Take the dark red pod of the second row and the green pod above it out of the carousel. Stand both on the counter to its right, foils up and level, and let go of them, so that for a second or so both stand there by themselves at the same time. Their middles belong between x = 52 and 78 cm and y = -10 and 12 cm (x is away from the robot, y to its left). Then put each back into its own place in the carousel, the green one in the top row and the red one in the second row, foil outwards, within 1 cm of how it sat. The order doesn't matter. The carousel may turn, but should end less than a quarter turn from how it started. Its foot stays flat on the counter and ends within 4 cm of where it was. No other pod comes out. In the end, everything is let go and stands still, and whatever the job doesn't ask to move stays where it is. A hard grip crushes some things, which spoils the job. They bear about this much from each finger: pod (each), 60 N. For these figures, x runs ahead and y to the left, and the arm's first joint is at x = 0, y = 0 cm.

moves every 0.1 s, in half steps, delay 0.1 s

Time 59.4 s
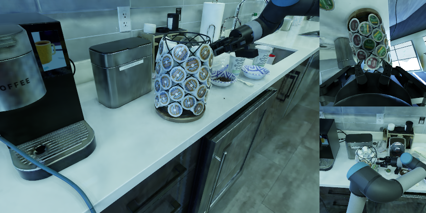C532 R545547414414531460534475409060

R527496519509496488500
R528504523514494480500
R524506521516494476500
R519510521516494479500
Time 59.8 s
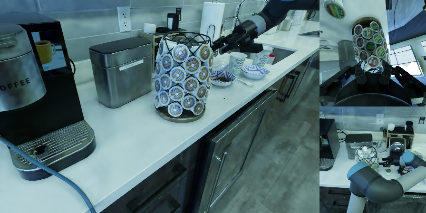C532 R550547417419542459534478409060

R515516521516494479500
R512522525515494477500
R510524524515494477500
R507526524514494480500
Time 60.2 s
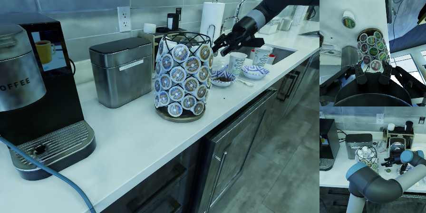C532 R553550421427556461535482408060

R504528523514494480500
R504522519510496485500
R504522519511496484500
R502524520511494484500
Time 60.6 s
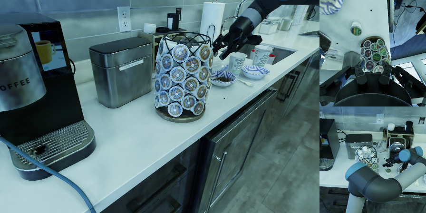C532 R554554424434566464536485408060

R502530522514494480500
R500528519511494484500
R501528518511496484500
R501530518510494485500
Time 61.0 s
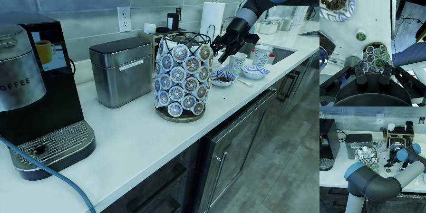C532 R554559427444576467538489408060

R501532521512496481500
R498530517511496484500
R498530517510496482500
R499532514510494482500
